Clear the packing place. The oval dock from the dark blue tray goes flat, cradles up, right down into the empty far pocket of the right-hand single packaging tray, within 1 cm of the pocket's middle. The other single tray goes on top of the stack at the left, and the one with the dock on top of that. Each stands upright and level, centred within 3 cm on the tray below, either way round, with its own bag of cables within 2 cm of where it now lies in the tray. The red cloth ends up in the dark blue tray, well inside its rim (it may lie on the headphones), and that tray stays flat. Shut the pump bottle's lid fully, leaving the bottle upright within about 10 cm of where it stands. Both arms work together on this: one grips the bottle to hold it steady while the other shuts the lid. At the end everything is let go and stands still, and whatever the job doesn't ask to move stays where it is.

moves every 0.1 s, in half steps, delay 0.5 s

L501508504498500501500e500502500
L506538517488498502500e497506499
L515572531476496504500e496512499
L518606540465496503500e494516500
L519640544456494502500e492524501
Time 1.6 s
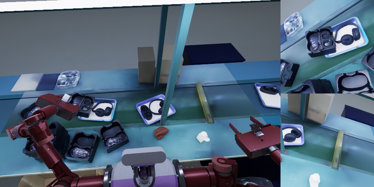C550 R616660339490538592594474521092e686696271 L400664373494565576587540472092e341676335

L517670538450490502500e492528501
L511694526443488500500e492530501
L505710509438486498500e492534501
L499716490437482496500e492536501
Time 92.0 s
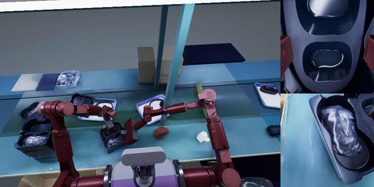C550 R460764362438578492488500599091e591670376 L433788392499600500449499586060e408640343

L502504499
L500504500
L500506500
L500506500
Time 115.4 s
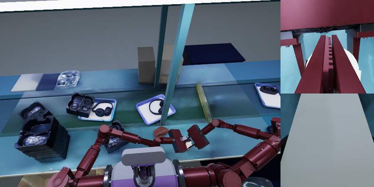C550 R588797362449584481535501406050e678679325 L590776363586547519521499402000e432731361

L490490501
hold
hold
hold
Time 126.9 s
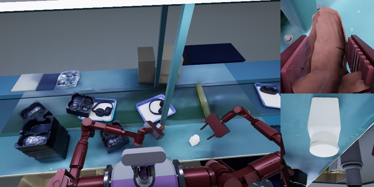C550 R621775375449584482535501406079e683680308 L533785392551573546567500426030e404721367

L473440581507484496490e485488499
L481442587505484496490
L482442589505484496490
L482442589507486496490
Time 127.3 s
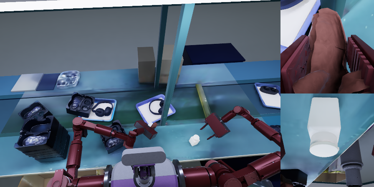C550 R621775375449584482535501406079e683680308 L518772395547569556576501435030e393718366

L482444589507486496490
L484444588505484496490
L484442588505484496490
L492466549503492497490
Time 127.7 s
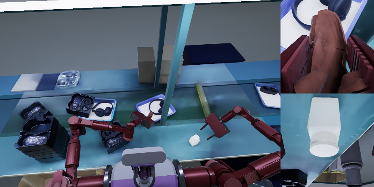C550 R621775375449584482535501406079e683680308 L512758415541565565584501446030e390713366

L498490511
hold
hold
hold
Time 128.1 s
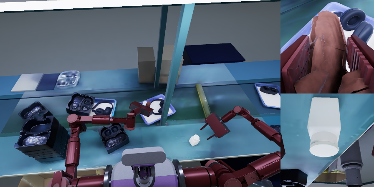C550 R621775375449584482535501406079e683680308 L509747433535561571590500456030e391709367

hold
hold
hold
hold
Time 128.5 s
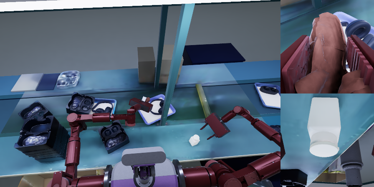C550 R621775375449584482535501406079e683680308 L509746434536560571590500455030e393708367

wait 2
L505512509e507502502
L520542529497498499490e527512504
L538578550496494499490e551522506
L552606565496494499490e572532505
L556622570497494499490e581538502
L554624570502496499490e586540498
L551610563504498501490e584538492
L543588551504500501490e576534489
L534562537504500501490e559528488
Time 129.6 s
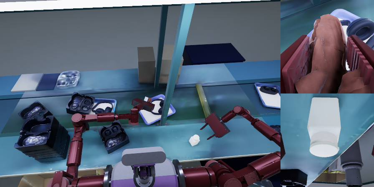C550 R621775375449584482535501406079e683680308 L517763446534562571591498458030e403712368

L520536523e537518492
L511514507e514506497
hold
hold
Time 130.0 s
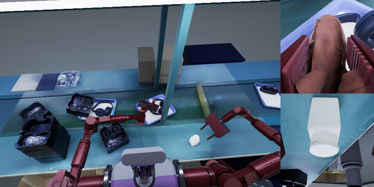C550 R621775375449584482535501406079e683680308 L526784458532560573592500460030e418719367

hold
hold
L500508500502500499490
L500514500
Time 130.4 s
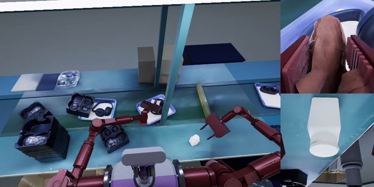C550 R621775375449584482535501406079e683680308 L528787460532559574592500460030e423721366

L497518499
L497516499
L500516500
L500516500502502499490
L500510500
L499504498
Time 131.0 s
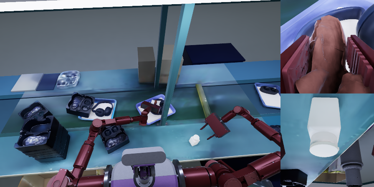C550 R621775375449584482535501406079e683680308 L529789460533559574592500460030e423723365

L497502499499498498528
L497502499497498499528
L500504500498500501519
hold
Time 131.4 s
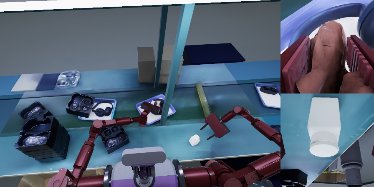C550 R621775375449584482535501406079e683680308 L529791460534557575591501458029e423725365

hold
hold
L492476482
L483454463
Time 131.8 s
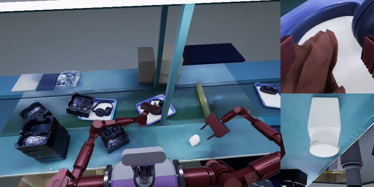C550 R621775375449584482535501406079e683680308 L528792460533558574591500459056e423725365

L472448461496494499500
L467450460489490499500
L461454460480486498500
L455458462476480498500
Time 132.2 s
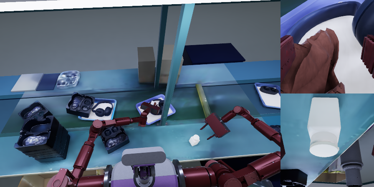C550 R621775375449584482535501406079e683680308 L528792458533559574591500459056e421723366

L454458463474478498500
L457458460474480498500
L455458460477480500500
L455460460477480500500
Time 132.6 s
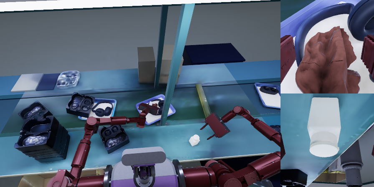C550 R621775375449584482535501406079e683680308 L521781449529564571594496466056e414716367

L457458460474480498500
L455458460474480498500
L455458460474480498500
L457458460474480498500
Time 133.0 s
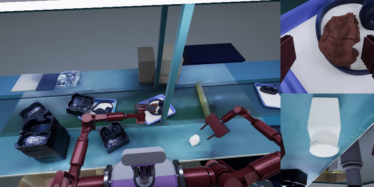C550 R621775375449584482535501406079e683680308 L511773441518577561598490483056e410708368

L476476479487488498500
L494492496
hold
hold
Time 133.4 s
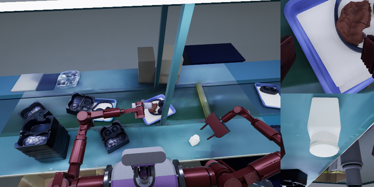C550 R621775375449584482535501406079e683680308 L500764431510588546599487502056e406702368

hold
L470516491489492498500e481510500
L396548462462470494500e434534497
L324574417434452493500e384560487
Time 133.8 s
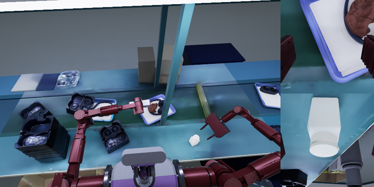C550 R621775375449584482535501406079e683680308 L498760430509590544599487506056e404700368

L297576381422446493500e359572472
L322554375428454493500e369568462
L385528410451472493500e411546467
L455510462480490496500e463520485
L493502492
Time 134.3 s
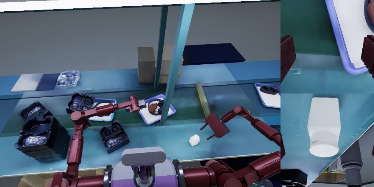C550 R621775375449584482535501406079e683680308 L478769421506598520595488529056e393706366

hold
hold
hold
L500510500500500500488
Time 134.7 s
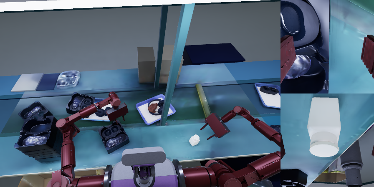C550 R621775375449584482535501406079e683680308 L452777403509598485585500552056e374715362

L500522500500500500488
L502528499500500500495
L502528499
L502528499
L502528499
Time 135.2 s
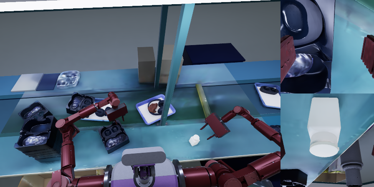C550 R621775375449584482535501406079e683680308 L453777403509598485586500552049e373716361

L501528497500502500500
L501528497
L502528499
L502528499
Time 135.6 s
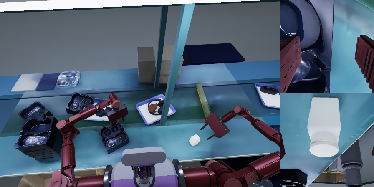C550 R621775375449584482535501406079e683680308 L453783403510598485585500552045e373719361

L499518498
L500506500
L500500500500502500460
L500500500500502500460
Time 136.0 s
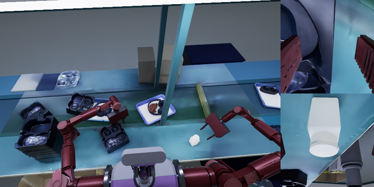C550 R621775375449584482535501406079e683680308 L454789402509598485586499552045e374721360

L500500500500500500477
L500500500500500500489
L500500500500500500489
L500500500500500500489
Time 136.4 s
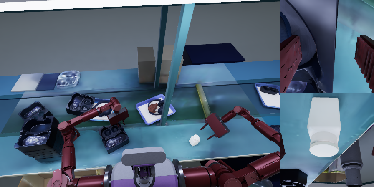C550 R621775375449584482535501406079e683680308 L454791402509598485586500551018e374723360

L500478500
L500454500
L500428500
L500410500
L501400502
L501396502
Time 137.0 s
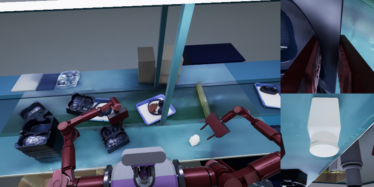C550 R621775375449584482535501406079e683680308 L453791402509598485586500550012e374721361

L501394502
L500396500
L500396500
L501396502
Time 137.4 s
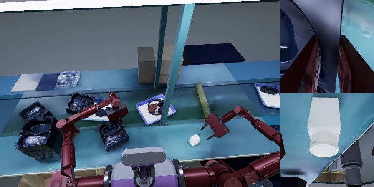C550 R621775375449584482535501406079e683680308 L454770402509598485586500550012e374712362

L501396502
L502396499
L502396499
L500396500
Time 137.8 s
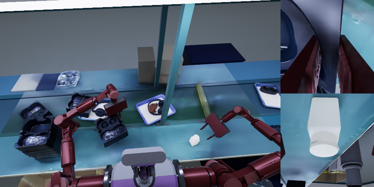C550 R621775375449584482535501406079e683680308 L453752402509598485586500550012e376702363

L501396502
L502396499
L502396499
L502396499
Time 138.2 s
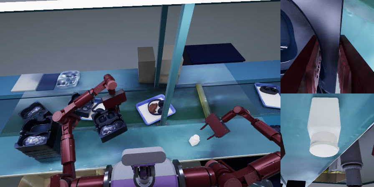C550 R621775375449584482535501406079e683680308 L454730402509598485586500551012e381690363

L502438499
L502482499e504480492
hold
hold
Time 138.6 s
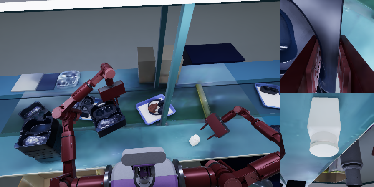C550 R621775375449584482535501406079e683680308 L453706402509598485586500551012e387677362

hold
hold
hold
hold
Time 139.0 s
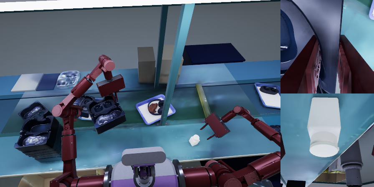C550 R621775375449584482535501406079e683680308 L454701402509598485586500551012e390671360

L488496502503502501490e492496496
L456490509505504502490e473488488
L412482513508506506490e445478476
L370474515510508509490e422470463
L336470509510510511490e404466448
L311470497508510512490e391468434
L295476481505510509490e382474420
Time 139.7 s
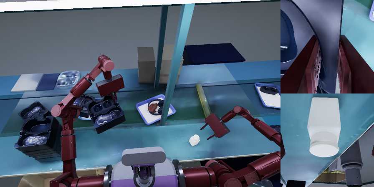C550 R621775375449584482535501406079e683680308 L450700403508599486587499549012e386669358

L288484462500512506490e378482409
L290494443498514505490e384494400
L304508427494516500490e390506396
L326522418492516494490e401518396
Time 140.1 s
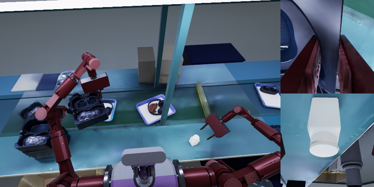C550 R621775375449584482535501406079e683680308 L412694404499600493591504541012e365664346

L351532416490516491490e415526404
L380536421490516489490e431532416
L411538431492514490490e446532430
L440532447495510491490e461526448
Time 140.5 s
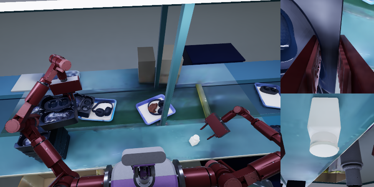C550 R621775375449584482535501406079e683680308 L370695392495599491596507529012e343663327

L466520467496506493490e479518469
L487506487e492506488
hold
hold
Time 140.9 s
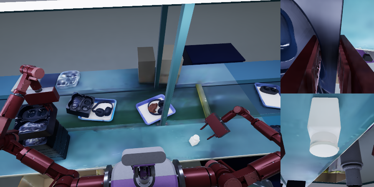C550 R621775375449584482535501406079e683680308 L348702377500599484598502518012e331667313

hold
hold
L500508500
L500516500
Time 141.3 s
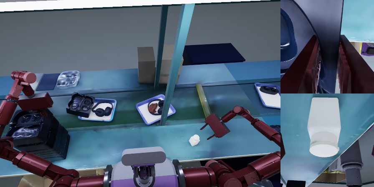C550 R621775375449584482535501406079e683680308 L344704373503598482599500515012e327670308

L500518500
L500518500503498501490
L500518500e495496487
L500518500e498492488
L500508500
hold
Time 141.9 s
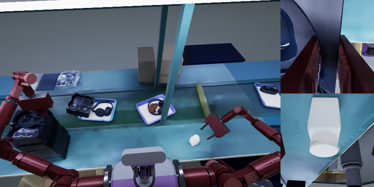C550 R621775375449584482535501406079e683680308 L344706373503598483599500514012e326670307

L500500500500500500533
L500500500500500500533
L500500500500500500519
hold
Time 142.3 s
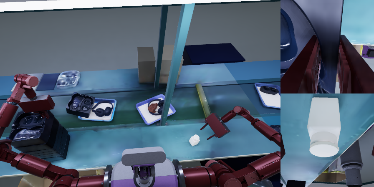C550 R621775375449584482535501406079e683680308 L344709373502599484599500516012e325671305

hold
hold
L500478500
L500456500
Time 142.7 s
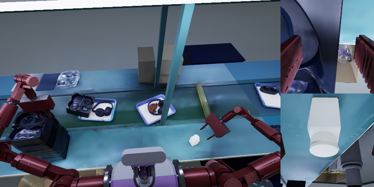C550 R621775375449584482535501406079e683680308 L344709373502599484599500516044e326670305

L512444498
L523440499
L534436499
L542434498e537438502
L527460499e524454496
L508486499
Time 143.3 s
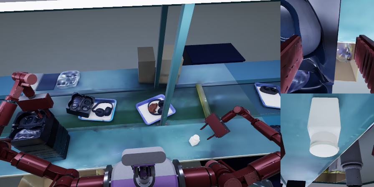C550 R621775375449584482535501406079e683680308 L346701373502599483599500516044e329665307

hold
hold
hold
hold
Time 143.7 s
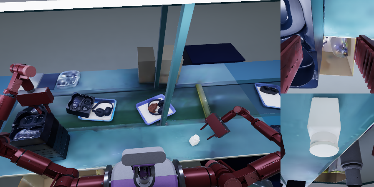C550 R621775375449584482535501406079e683680308 L352690373502599484599500515044e332659307

hold
hold
hold
hold
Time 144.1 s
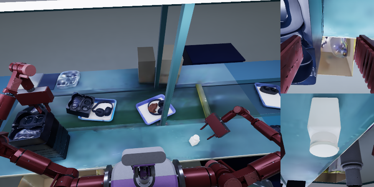C550 R621775375449584482535501406079e683680308 L352690373502599484599500515044e333657307

hold
hold
hold
hold
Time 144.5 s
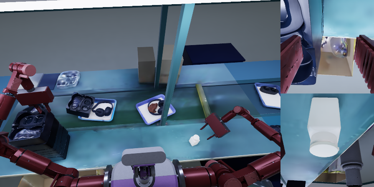C550 R621775375449584482535501406079e683680308 L352690373502599484599500516044e333657307

done
